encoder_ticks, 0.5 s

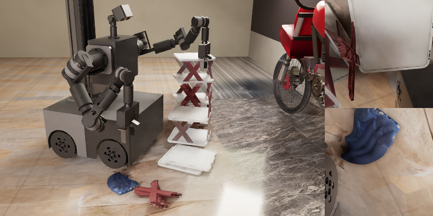R joints 134 -68 61 114 57 -137 -126, 286 -410 310, -4 -1 -100, 1 -100 1, 86. L joints -18 63 146 66 90 133 -44, 458 381 499, 1 -3 -100, 1 -100 3, 86. Camera 946 -1667 973, -34 88 -34, 93 36 0
3571,1277,2742,3348,2691,493,617,86,1841,2764,3712,2795,3071,3563,1550,86

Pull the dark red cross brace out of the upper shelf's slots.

3573,1280,2743,3347,2693,491,617,86,1841,2810,3701,2715,3131,3533,1679,86
